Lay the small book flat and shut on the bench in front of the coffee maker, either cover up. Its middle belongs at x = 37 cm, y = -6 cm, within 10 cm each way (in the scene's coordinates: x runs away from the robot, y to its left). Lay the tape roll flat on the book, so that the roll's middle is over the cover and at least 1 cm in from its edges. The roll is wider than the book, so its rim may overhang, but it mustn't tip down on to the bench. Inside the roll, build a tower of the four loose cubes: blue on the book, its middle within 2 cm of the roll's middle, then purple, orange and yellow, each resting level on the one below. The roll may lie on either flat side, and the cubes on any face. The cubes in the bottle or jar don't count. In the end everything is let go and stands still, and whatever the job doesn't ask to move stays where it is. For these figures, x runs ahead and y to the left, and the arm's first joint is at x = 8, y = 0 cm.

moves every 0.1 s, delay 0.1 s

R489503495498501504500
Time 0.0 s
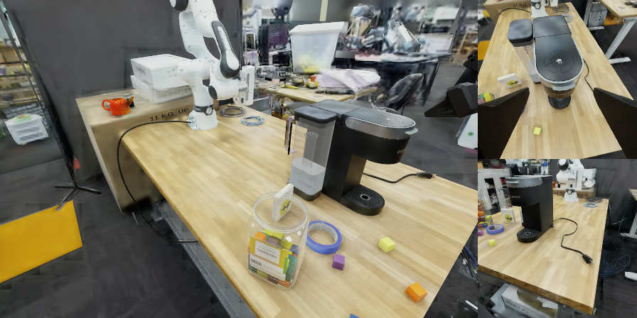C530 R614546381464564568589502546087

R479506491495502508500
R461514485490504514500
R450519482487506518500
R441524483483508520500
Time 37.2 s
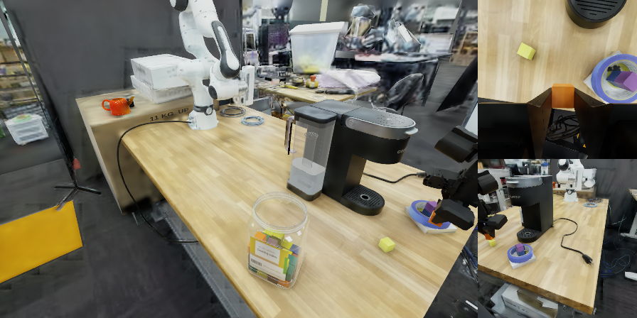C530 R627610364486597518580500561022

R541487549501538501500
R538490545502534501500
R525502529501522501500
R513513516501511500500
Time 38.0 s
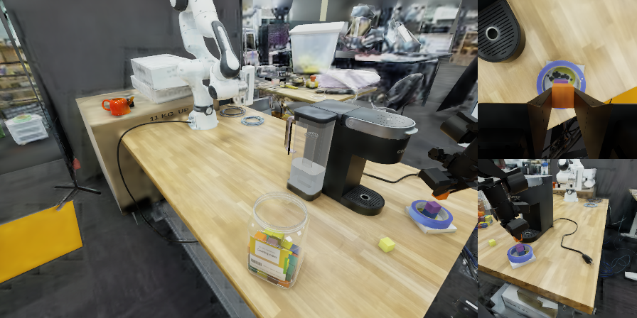C530 R642610382496597524599501516022

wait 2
R501509501
R501517501
R500518499
R500513499
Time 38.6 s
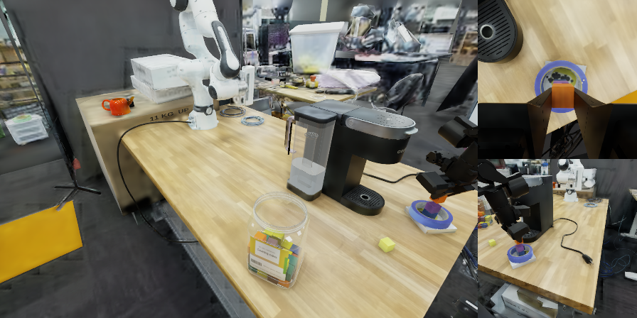C530 R642615382496597524599500516022

R500506500500499500533
R500503500500499500533
R500502499500500500523
hold
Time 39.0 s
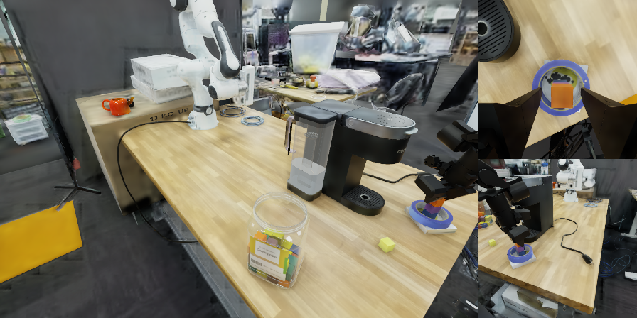C530 R642616382496597524599500516054

hold
hold
hold
R500488499
R500476500
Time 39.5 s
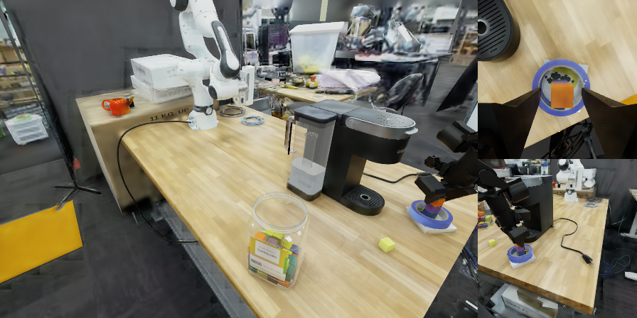C530 R642616382496597524599500516055

R494459494
R488449487
R472466472499497500500
R459487460499495500500
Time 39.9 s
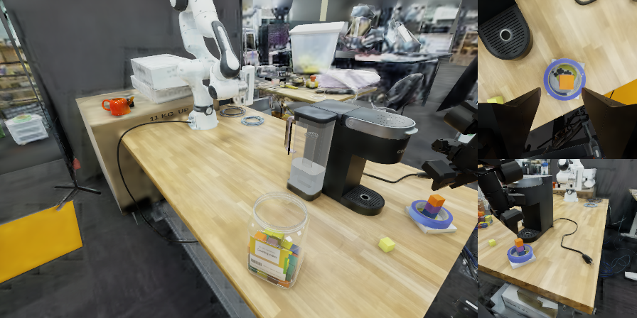C530 R637599377496597524598500518055

R449506459499494500500
R445513464500493501500
R445522473500493501500
R444527479500493500500
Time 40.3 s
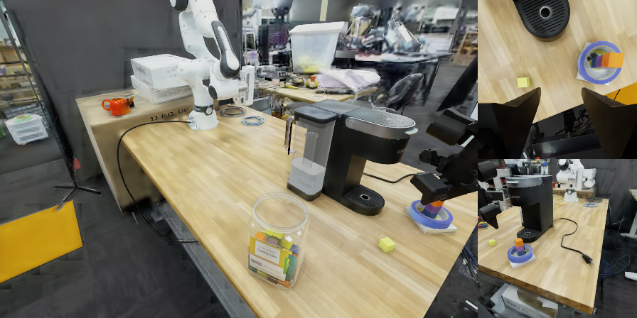C530 R616604362493597522596500528055

R448532487501496500500
R452534492501498501500
R470530497
R485523499
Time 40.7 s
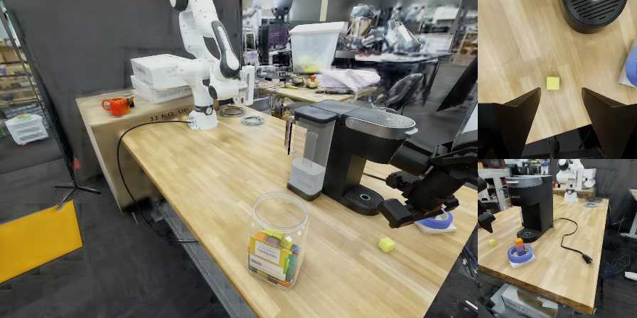C530 R598617357492597523595500531055

R496512500
R499504500
hold
hold
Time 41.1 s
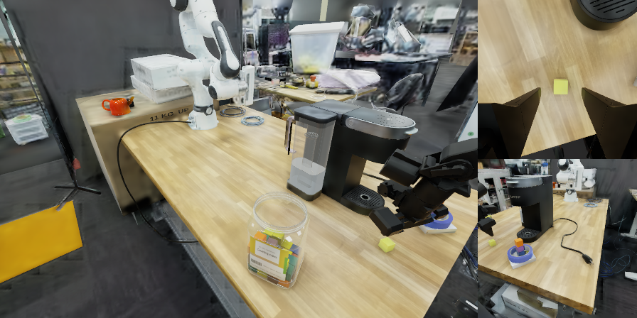C530 R597620357492597523595500532055

hold
R500509500
R500518500
R500526500
R499529500
R500525500
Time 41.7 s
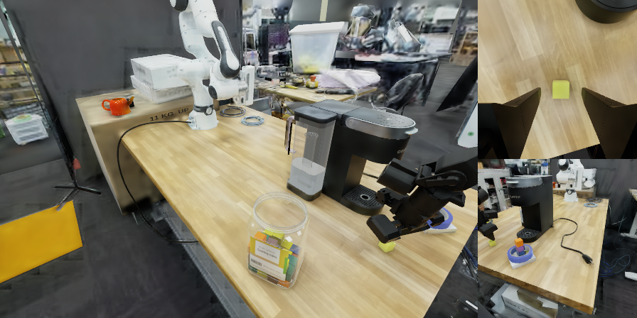C530 R597627357492597523595500532055

R500517501
R500508501500500500461
R500504500500500500461
R500502500500500500476
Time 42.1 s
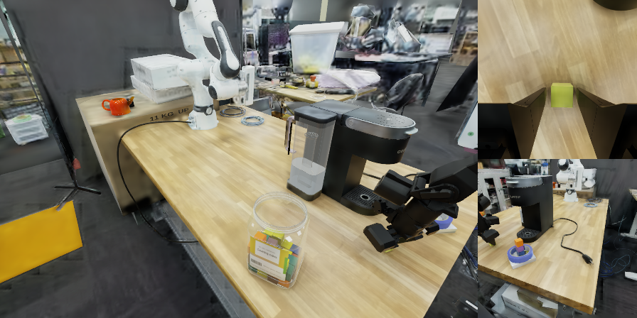C530 R597633357492597523595500532023

R500500500500500500493
R500500500500500500494
R500501500500500500494
R501490500500500500504
R501478500
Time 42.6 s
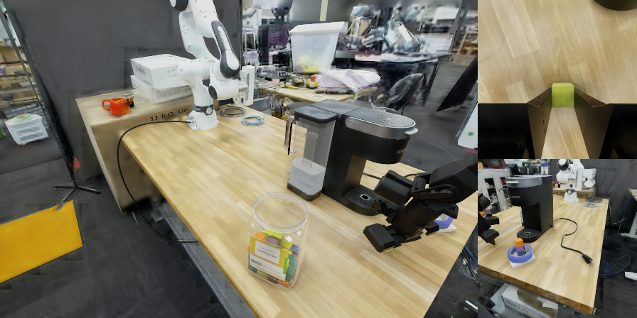C530 R597633357492597523595500532022

R509461503502500502500
R518451506503500503500
R535457513505502504500
R548467518507504505500
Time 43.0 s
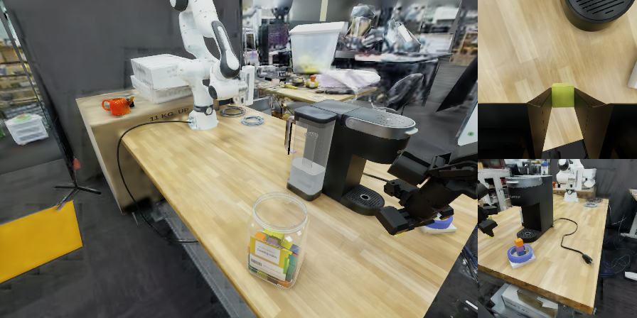C530 R605616360489596527595502530022

R554474522506506503500
R553474525504506500500
R552475528500506498500
R551476531497506497500
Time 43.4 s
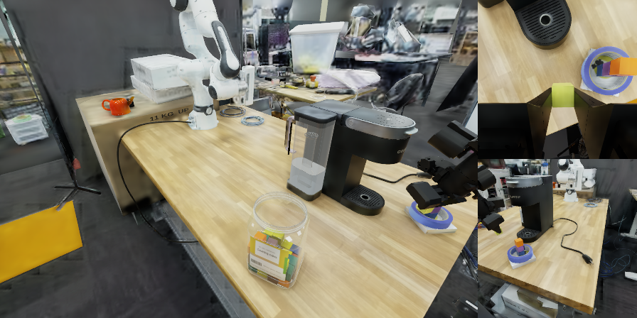C530 R626606370490594533598502522022

R547480532494505497500
R543485531492504496500
R526499520495502498500
R512512510498501499500
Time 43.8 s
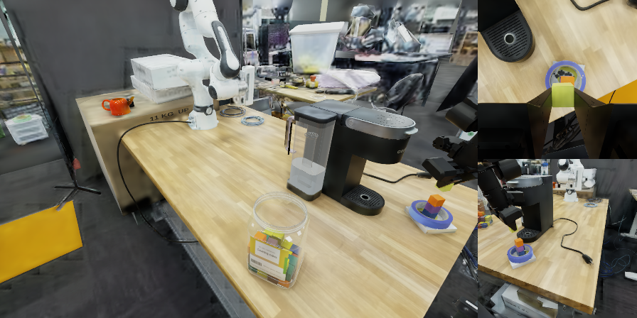C530 R642600382496597525599500517022

R503512502
R501503501
hold
hold
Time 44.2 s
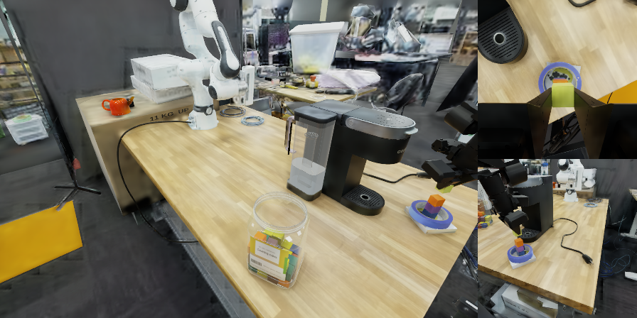C530 R642604382496597524599500516022

hold
R500508501
R500516501
R500517500
R500512500
R500507500499499500533
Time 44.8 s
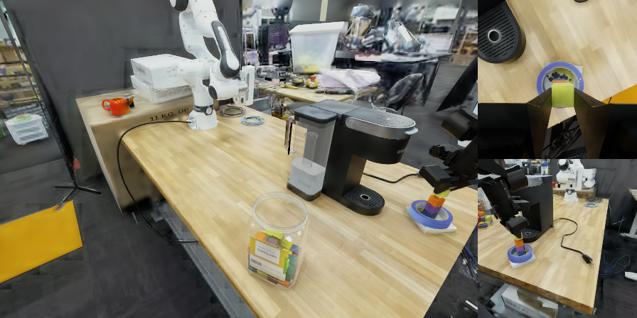C530 R642608382496597524599500516022

R500504500499499500533
R500501500500500500523
hold
hold
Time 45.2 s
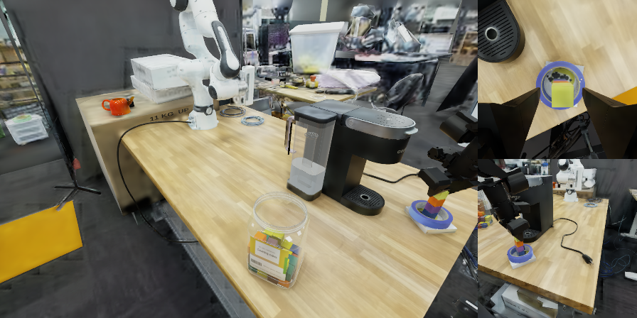C530 R642610382496597524599500516055

hold
hold
R500486500
R500473500
R502458490
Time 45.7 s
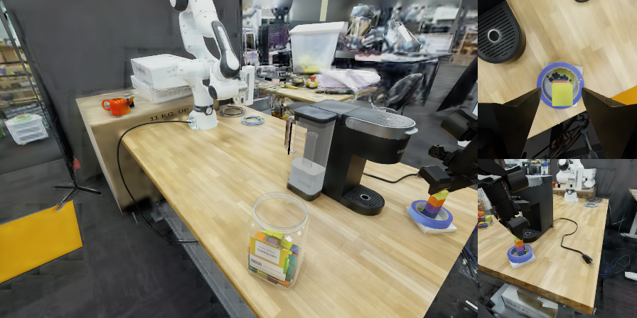C530 R642605382496597524599500516054

R504452480
R504466475
R504485475
R503497485
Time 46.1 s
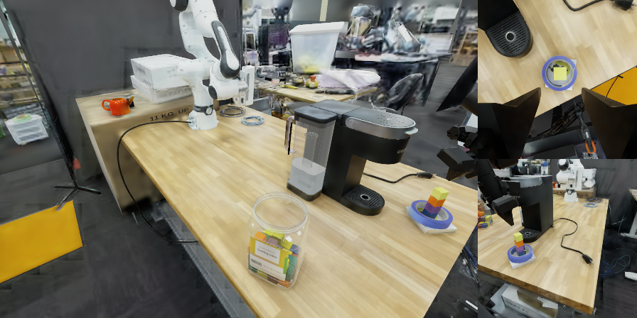C530 R644591374496597524599500516054

R501500495
hold
hold
hold
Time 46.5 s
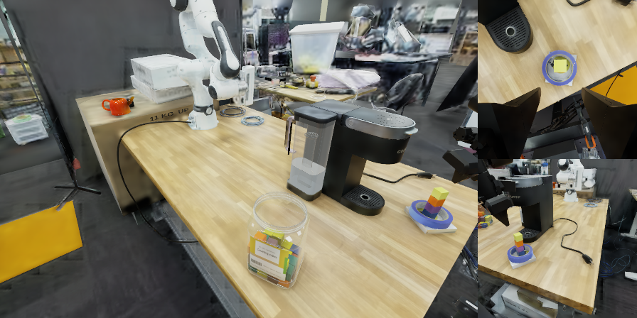C530 R644591373496597524599500516054

hold
hold
hold
hold
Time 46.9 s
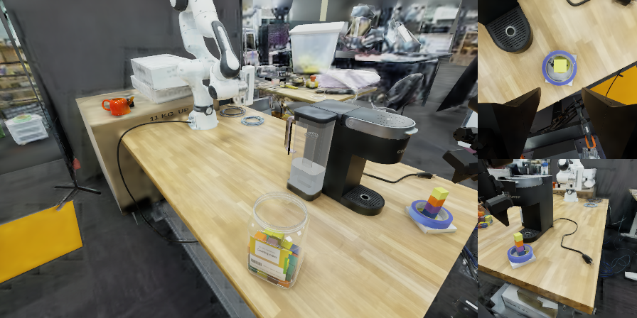C530 R644591373496597524599500516054

hold
hold
hold
hold
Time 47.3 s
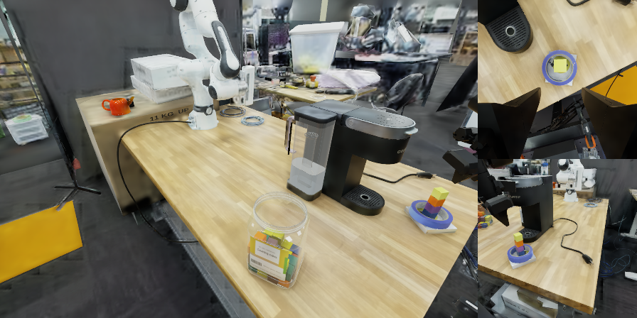C530 R644591373496597524599500516054

hold
hold
hold
hold
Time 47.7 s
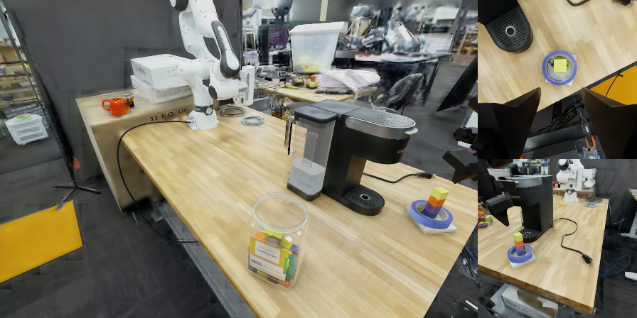C530 R644591373496597524599500516054

done
